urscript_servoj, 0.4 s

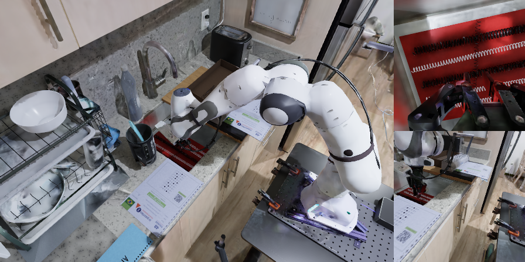R joints 17 43 -9 -101 18 144 97, 655 114 78, 2 10 -99, 98 -21 0, 27. Camera 157 654 1074, 38 -52 -77, -81 -59 0
servoj([0.3019, 0.7537, -0.1654, -1.7562, 0.3205, 2.5205, 1.6857])
rq_move(176)

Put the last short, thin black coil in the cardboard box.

servoj([0.2979, 0.7742, -0.1608, -1.7246, 0.3278, 2.5108, 1.7092])
rq_move(178)
